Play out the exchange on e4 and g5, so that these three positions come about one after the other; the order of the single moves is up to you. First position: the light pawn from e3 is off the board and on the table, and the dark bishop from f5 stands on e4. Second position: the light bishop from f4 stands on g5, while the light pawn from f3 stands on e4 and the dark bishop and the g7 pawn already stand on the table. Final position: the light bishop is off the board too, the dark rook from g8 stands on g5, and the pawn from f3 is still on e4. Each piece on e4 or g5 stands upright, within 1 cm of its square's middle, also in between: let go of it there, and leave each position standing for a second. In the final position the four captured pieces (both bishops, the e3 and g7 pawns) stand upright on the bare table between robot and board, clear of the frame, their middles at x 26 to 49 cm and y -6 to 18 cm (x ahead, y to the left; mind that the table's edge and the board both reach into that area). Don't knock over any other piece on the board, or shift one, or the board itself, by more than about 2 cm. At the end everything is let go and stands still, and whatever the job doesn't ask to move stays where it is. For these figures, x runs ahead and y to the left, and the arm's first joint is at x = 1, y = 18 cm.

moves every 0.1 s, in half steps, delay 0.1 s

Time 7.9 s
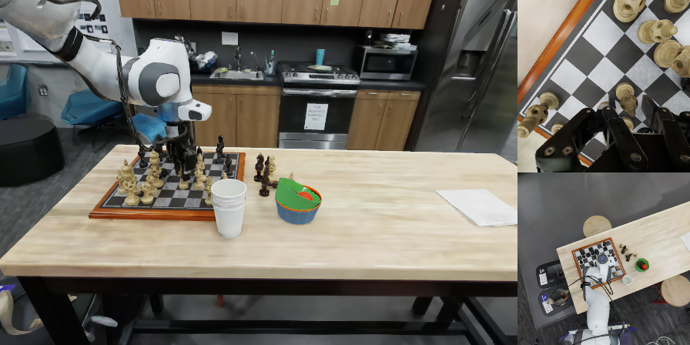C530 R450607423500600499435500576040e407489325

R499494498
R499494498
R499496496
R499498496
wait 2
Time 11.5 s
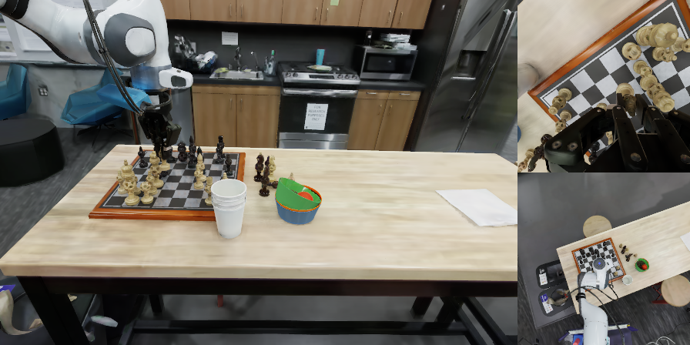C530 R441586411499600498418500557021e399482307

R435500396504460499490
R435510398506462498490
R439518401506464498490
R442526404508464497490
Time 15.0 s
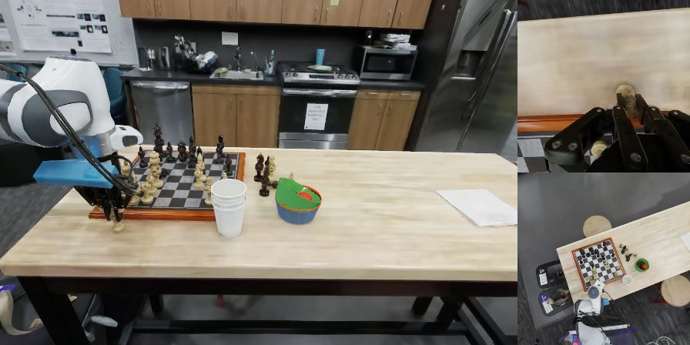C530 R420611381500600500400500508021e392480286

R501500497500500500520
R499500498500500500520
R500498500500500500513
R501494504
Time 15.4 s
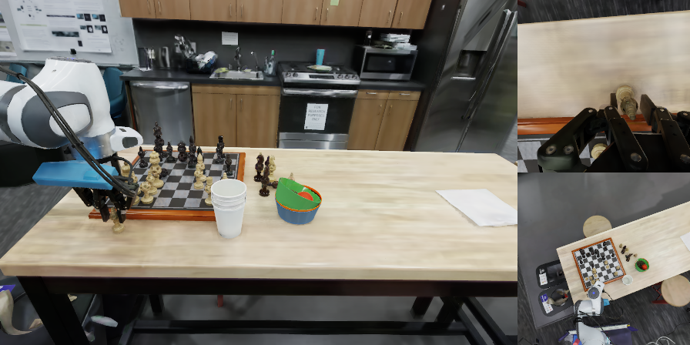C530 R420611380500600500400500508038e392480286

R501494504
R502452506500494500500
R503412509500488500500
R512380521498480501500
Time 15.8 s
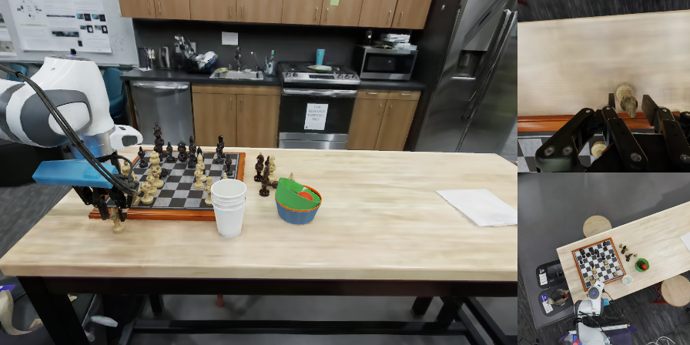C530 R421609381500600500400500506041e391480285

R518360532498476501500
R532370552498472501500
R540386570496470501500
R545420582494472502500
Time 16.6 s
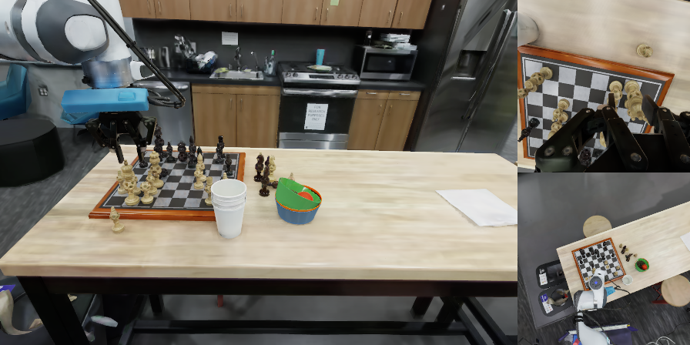C530 R431579396501600504402502482041e392480284

R546500596490478502500
R546504598491478503500
R545506601491476503500
R542510599491476503500
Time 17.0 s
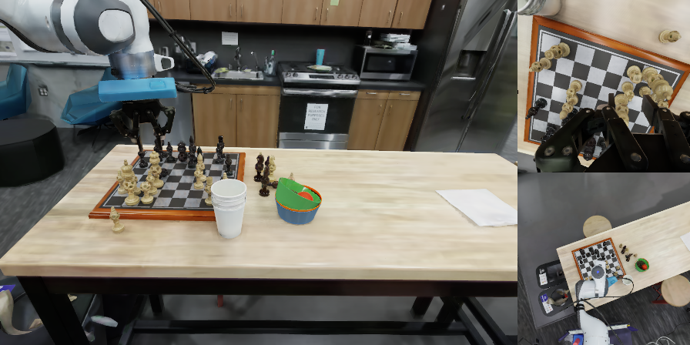C530 R439578407502600504404503471041e397480297

R541512600491474505500
R539516603491472505500
R537518602494474506500
R536522604494474506500
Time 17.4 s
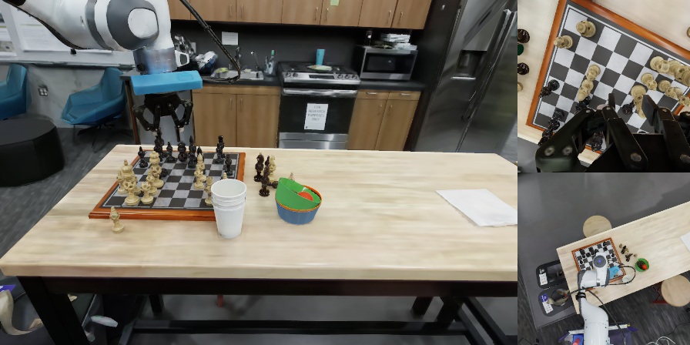C530 R447578419503600502409504459041e400482310

R536526606495472508500
R534528600495474508500
R522524579495482508500
R517530570495484508500
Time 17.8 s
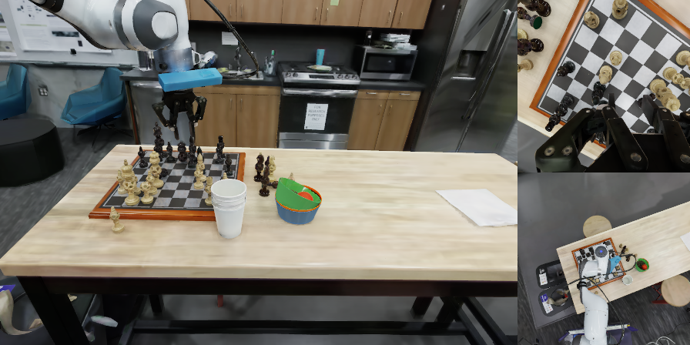C530 R454579431504600502415504447041e404487321

R512530562495486508500
R508530557497486510500
R504530552497488510500
R500528547497490510500
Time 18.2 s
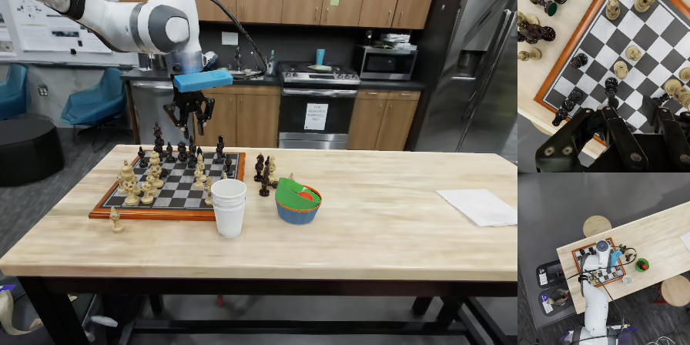C530 R458582437504600501419504441041e407491329

R495524538497492510500
R491526533497494510500
R487528528497494510500
R485530524497494510500
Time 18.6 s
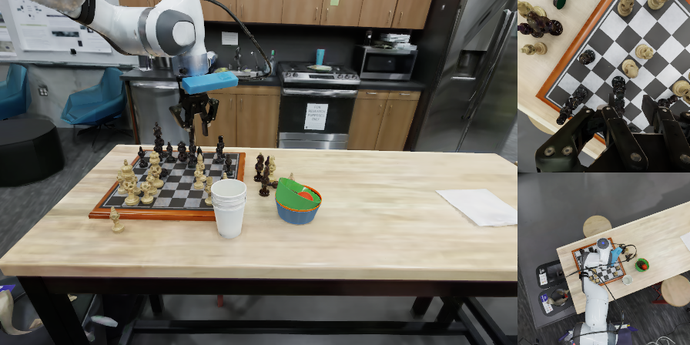C530 R460583440504600501421504438041e408493332

R484532525497494510500
R484532525497494510500
R483528523499496509500
R482522521499498509500
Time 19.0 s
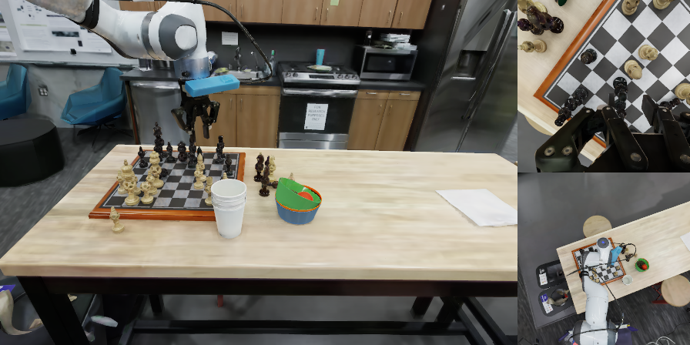C530 R461586441504600500423503436041e409494334

R482518521499498509500
R482516521499500509500
R482516521499500509500
R482516519499500509500
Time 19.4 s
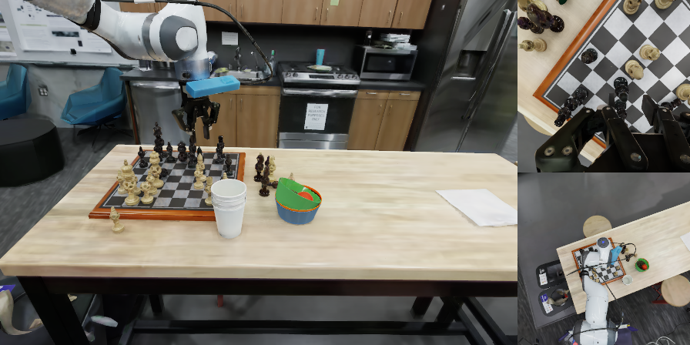C530 R461586442504600500424503435041e409495335

R485516516499500509500
R491512510
R496504506
R500498500
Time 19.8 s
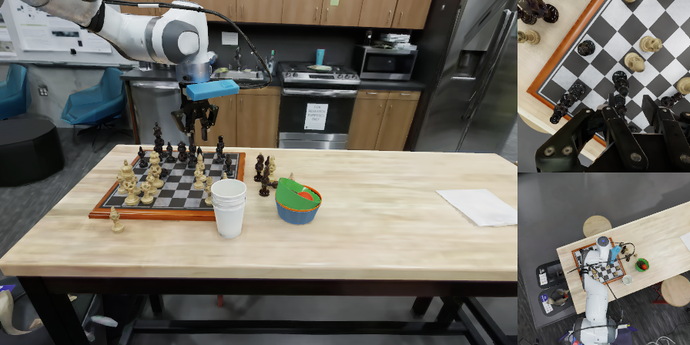C530 R459589444500600500424500435041e410497337

R499496498
R499496496
R497498497
R497498497
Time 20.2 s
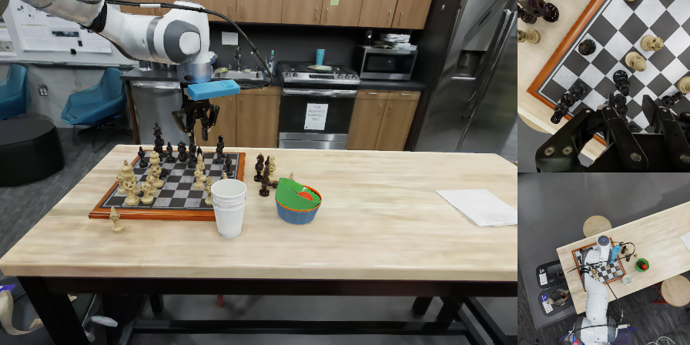C530 R459589444499600500424499435041e410497338

R499498496
R499498496
R499498496
R499498496
R499498496
R501526496
R501548496
R503564497
R505556502
R506554506
R505548509
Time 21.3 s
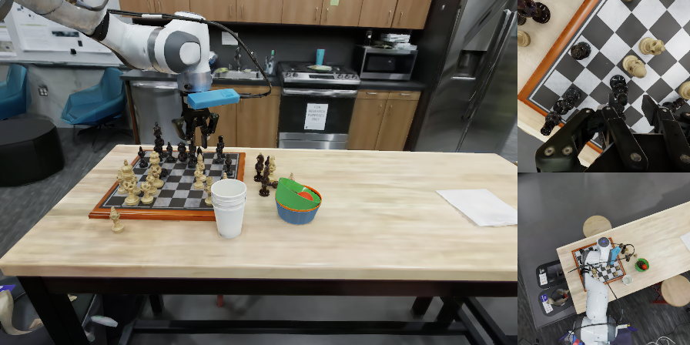C530 R458595443499600498424498436041e410498338

R505546509
R503542509
R503538509
R504534511
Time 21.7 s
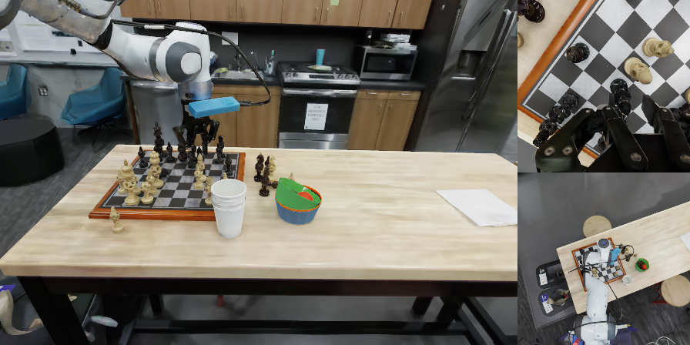C530 R458600442499600498424498436041e411499339

R504532511
R506532511
R505530509
R505524509
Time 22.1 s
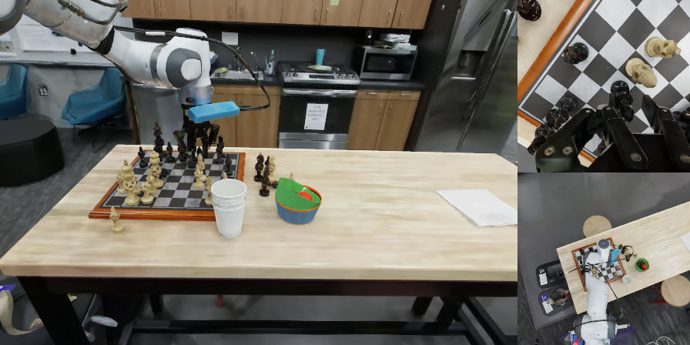C530 R458602443499600498424498436041e411499340

R503518509
R503514509
R503512509
R505512507
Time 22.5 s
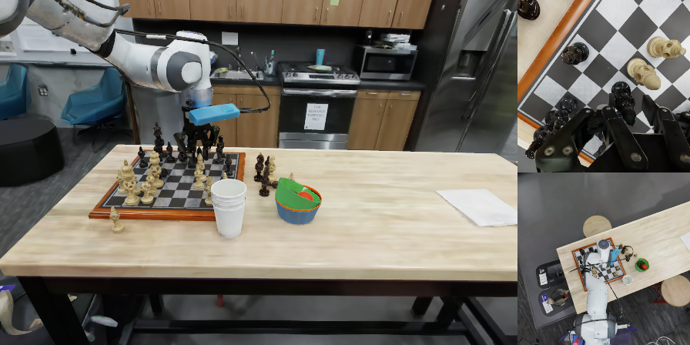C530 R458604443499600499424498436041e411500341

R504510505
R501506504
hold
hold
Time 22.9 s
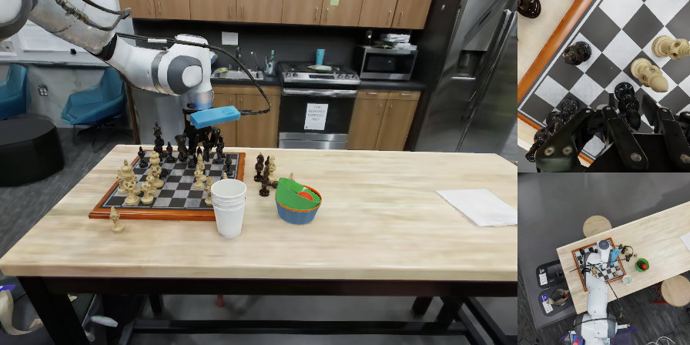C530 R459606444499600500424499435041e412500341

hold
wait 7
R500496500499500498460
R500496500499500498460
R500496500499500498463
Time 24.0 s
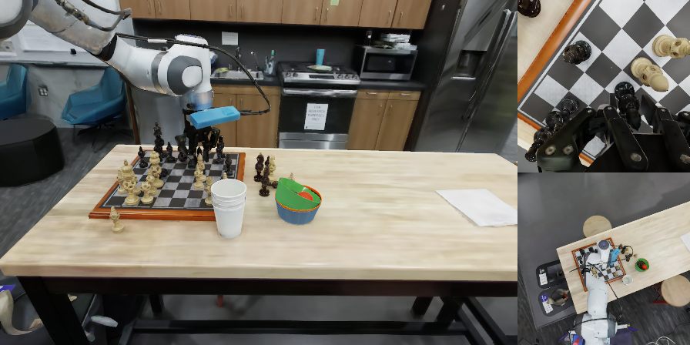C530 R459606444499600500424499435033e412500341

R500496500499500498472
R499496498499500498475
R499496498499500498475
R501472497499500498475
R501446497
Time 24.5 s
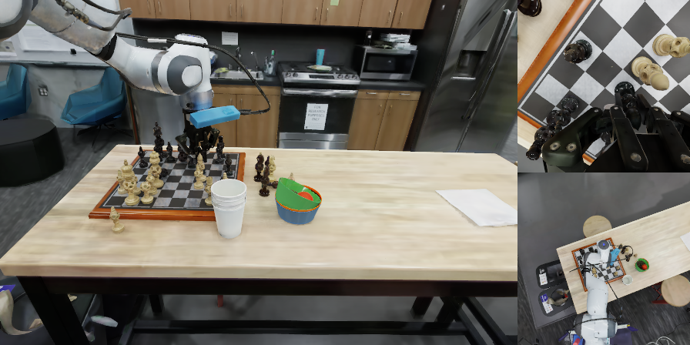C530 R459605444500600500424500435026e411500341

R501422496
R501410491
R500432489
R502460487
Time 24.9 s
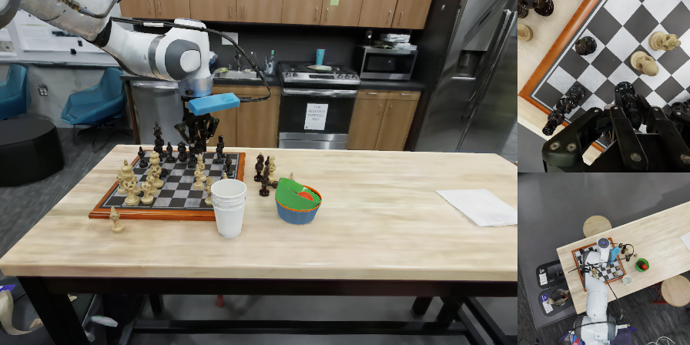C530 R459595445500600502424501435026e411498339

R503488486
R504504488
R504508488
R505506490
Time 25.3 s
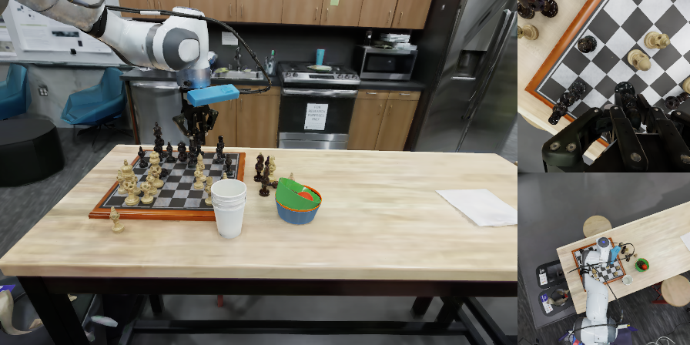C530 R458591445500600502424501435026e410497337

R505506492
R505504496
R504504499
R503504501
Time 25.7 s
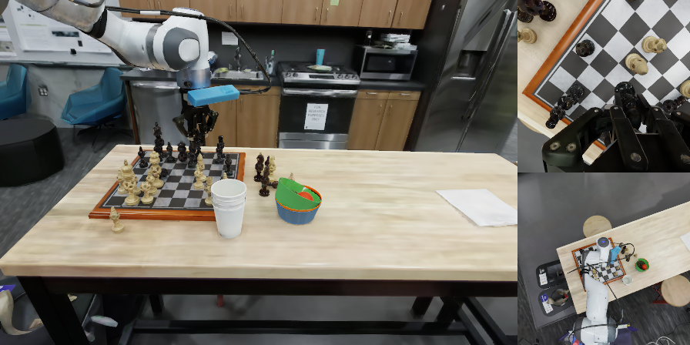C530 R459592444500600500424500435026e410497337

hold
hold
hold
R501498504
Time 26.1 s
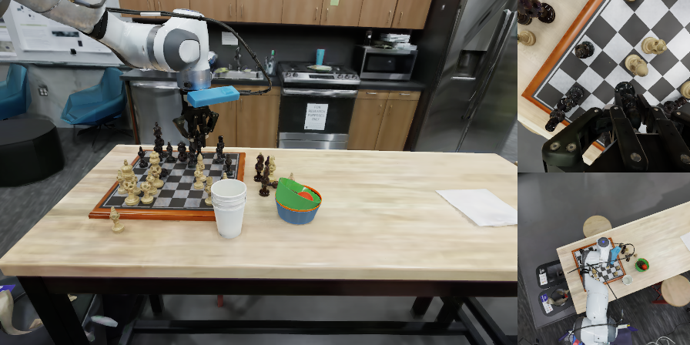C530 R459592444500600500424500435026e410497337

R501498504
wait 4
R494468496500490500490
R490438491501482502490
R484430480501478502490
R478434470501478502490
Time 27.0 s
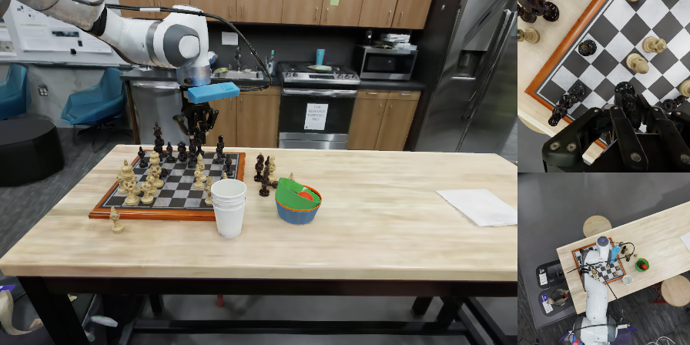C530 R459589444501600499425500433025e410497337

R470454460501480502490
R464474453501482502490
R461496450501482502490
R463510450501484502490
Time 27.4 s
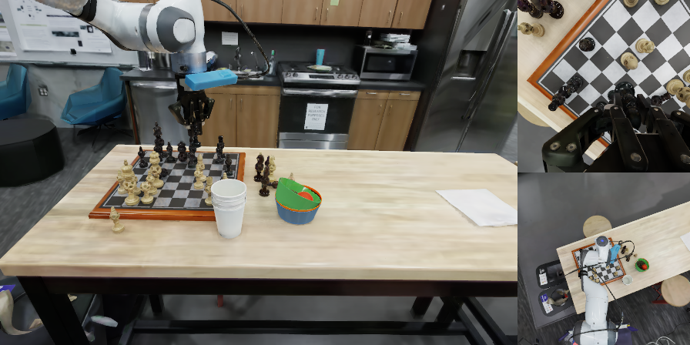C530 R457582442501600500430500429025e409494334

R466538453501482502490
R469562456503480501490
R474560463504482501490
R478564470504482501490
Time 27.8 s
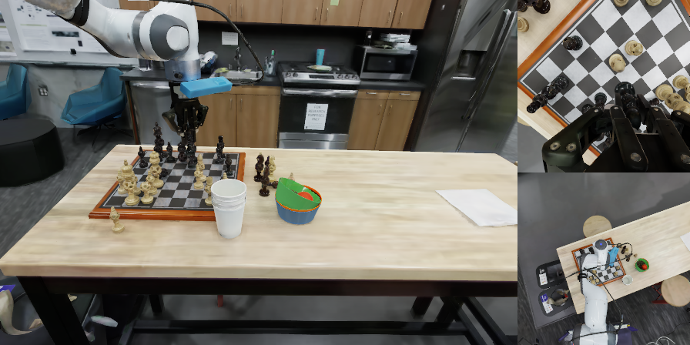C530 R453588437500600498434498425025e407492331

R483558476504482501490
R487552481506484500490
R490546484506484500490
R493540488504486501490
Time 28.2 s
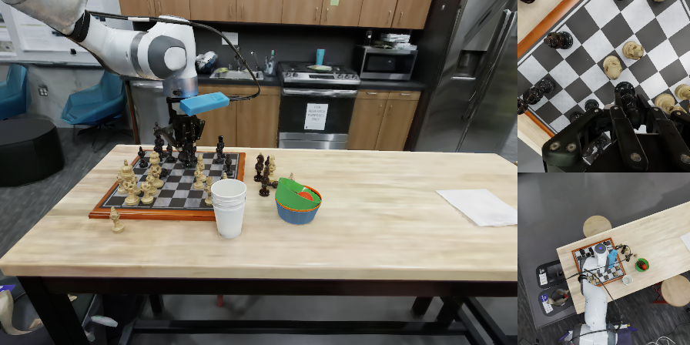C530 R451597435500600498438498421025e407492331

R494536489504488501490
R495526493504490501490
R496522495504492501490
R496520495504492501490
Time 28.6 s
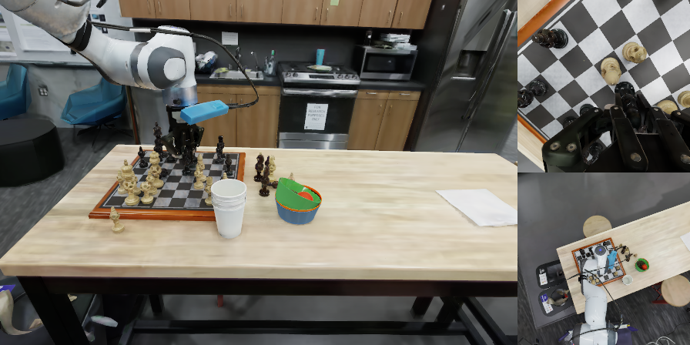C530 R451601434500600498440498420025e407493332

R496522495504492501490
R496524495504492501490
R496524495504492501490
R497518497504494501490
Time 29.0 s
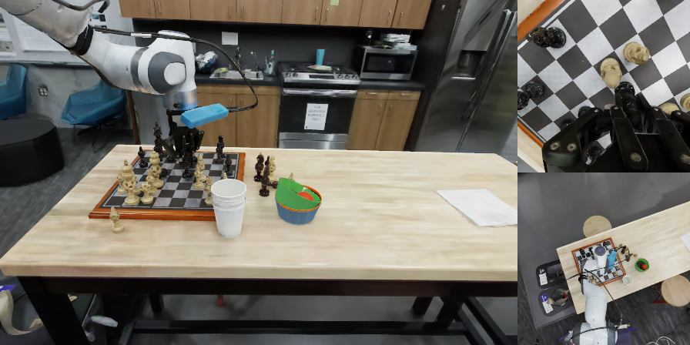C530 R451604434500600498441498419025e408493333

R497510497504494501490
R497506497504494501490
R497502497504494501490
R499502496506494500490
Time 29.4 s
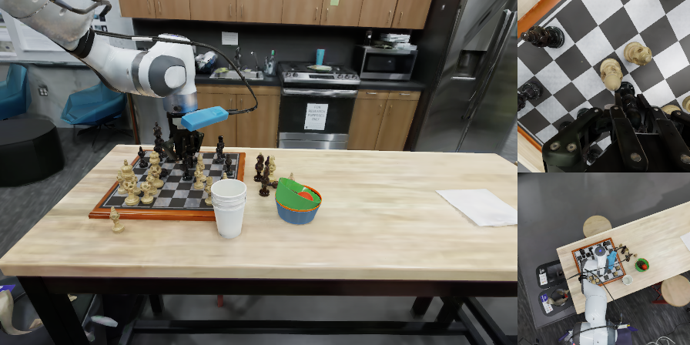C530 R450605434500600497441498419025e408494333

R499502496506494500490
R497502492504494501490
R497500491
R497500491
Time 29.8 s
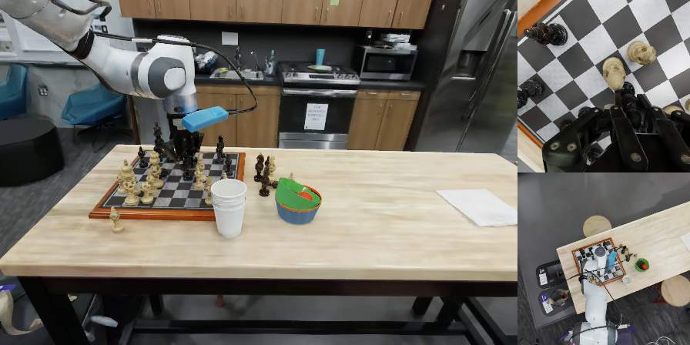C530 R451606435500600500443500418025e408493333

R497500491
R497500492
R498500494
hold
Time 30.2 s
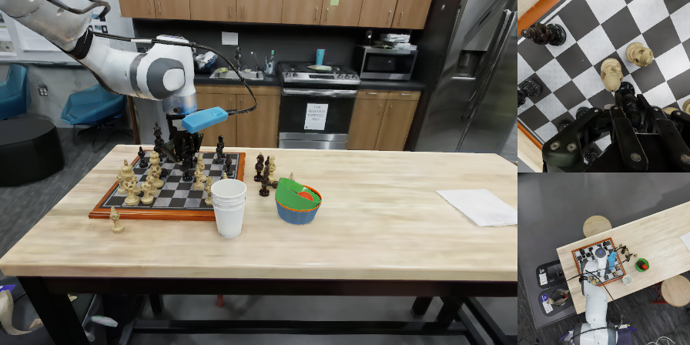C530 R450606433500600500444500417025e408493332

hold
hold
hold
R499500503500502500515
R499498503500502500515
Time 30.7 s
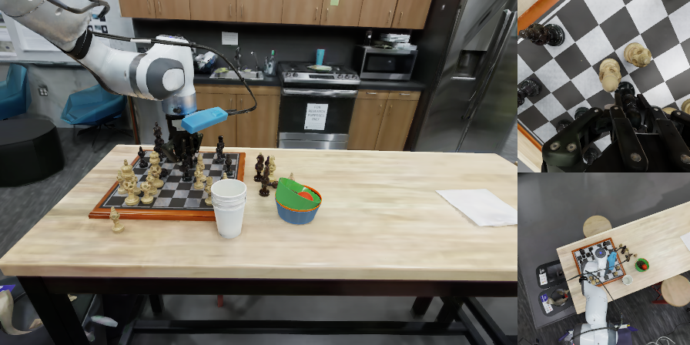C530 R450606433500600500444500417025e408493332

R499498503500502500515
R499498503500502500508
R499496503
R499496503
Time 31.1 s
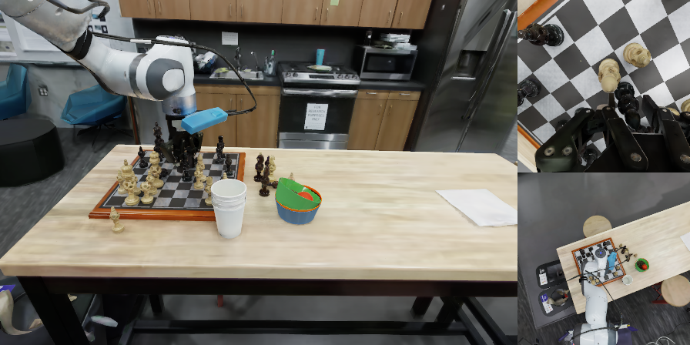C530 R450606433500600500444500417040e408493332

R499456503
R499416503
R499398504498504501500
R501396504498508501500
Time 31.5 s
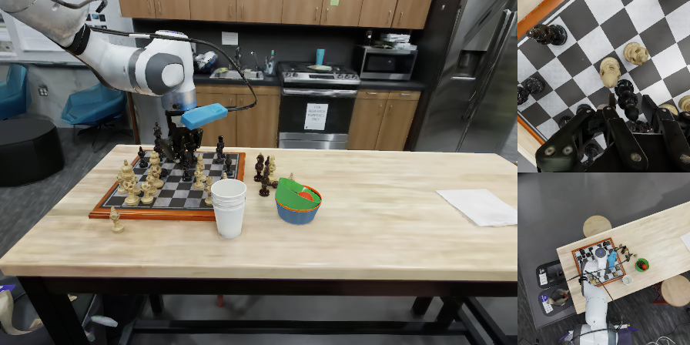C530 R450603433500600500444500417040e408492331

R507422508498512501500
R512450515498516501500
R527474533498522501500
R540488551496528501500
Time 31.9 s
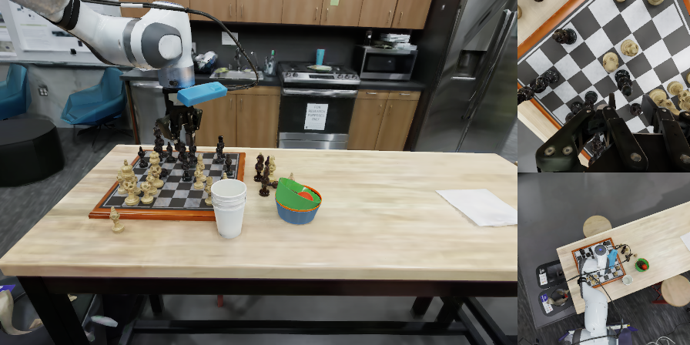C530 R450589434500600501440501420040e406490327

R556498571496534501500
R564506588496536501500
R561512591496534501500
R562518595496536501500
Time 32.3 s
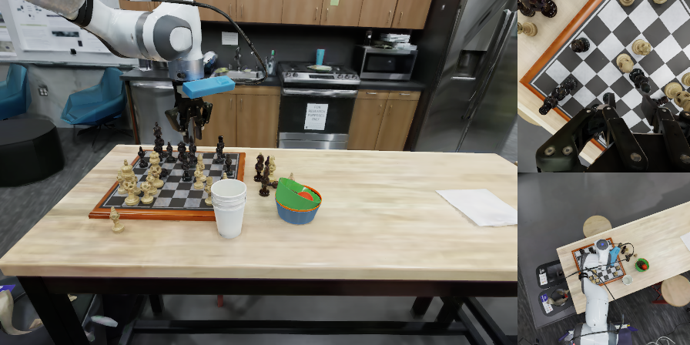C530 R457586441501600501429501430040e409494333

R559518593496536501500
R555518588498534501500
R543516572499526503500
R535518562499522503500
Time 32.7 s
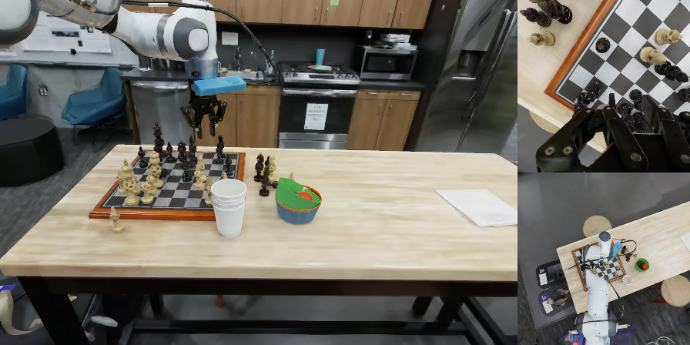C530 R464587451501600501418501442040e413503343

R527520552499518503500
R525520546498518501500
R521520541498516501500
R517518536498514501500
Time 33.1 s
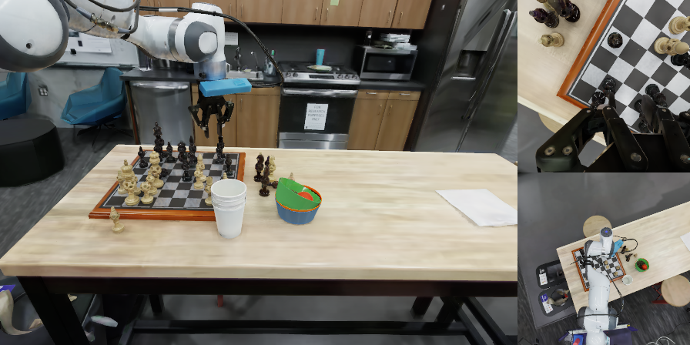C530 R468589457500600501414501449040e416509348

R513520529498512501500
R511522526498510501500
R507524521498510501500
R507526519498510501500
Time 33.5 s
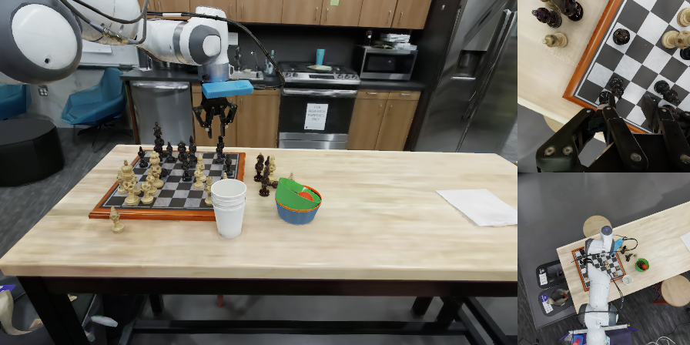C530 R470591460501600501412501453040e418513351

R505520515498508501500
R503514514498506501500
R502510512
R502508510
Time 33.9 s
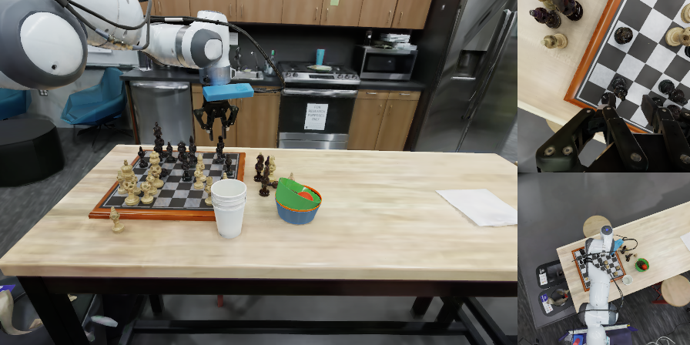C530 R471593461501600501410501456040e418515352

R502508510
R501508508
R501508508
R500506506
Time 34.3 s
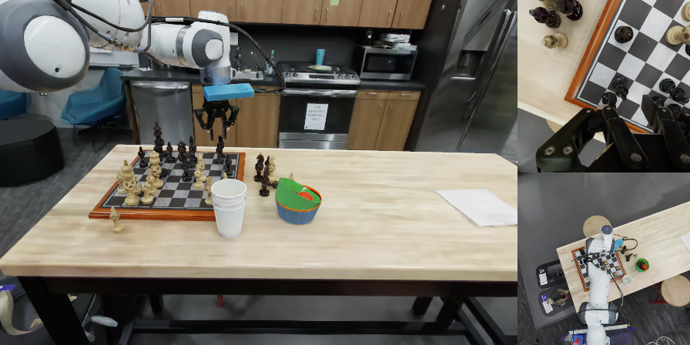C530 R471593461500600500410500457040e419516353

R499504504
hold
hold
R497496499
